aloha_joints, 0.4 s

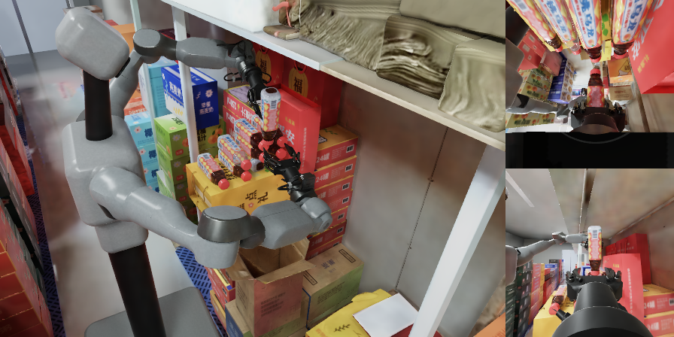R joints 43 27 -95 82 110 25 -71, 519 -119 801, 10 98 18, 100 -10 1, 78. L joints 110 63 -76 -70 78 -4 -69, 541 -32 874, -8 -86 -50, 100 -9 -1, 56. Camera -7 -1054 1428, 36 75 -55, 90 -43 0
[1.926, 1.094, -1.332, -1.215, 1.364, -0.072, -1.212, 0.62, 0.747, 0.472, -1.663, 1.440, 1.922, 0.437, -1.246, 0.87]

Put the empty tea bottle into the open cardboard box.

[1.865, 1.047, -1.314, -1.283, 1.365, -0.110, -1.154, 0.42, 0.710, 0.478, -1.650, 1.434, 1.876, 0.448, -1.257, 0.79]
